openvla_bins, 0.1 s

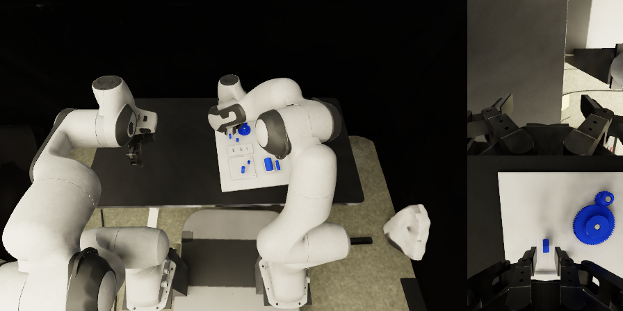R -17 -112 1315, 0 50 86, 99 -11 6, 24. L -317 -6 977, -1 54 84, 3 84 -54, 85. Camera 1140, 1 -50 -86

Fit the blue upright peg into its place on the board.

128 130 132 128 128 129 73 128 128 128 128 128 128 255
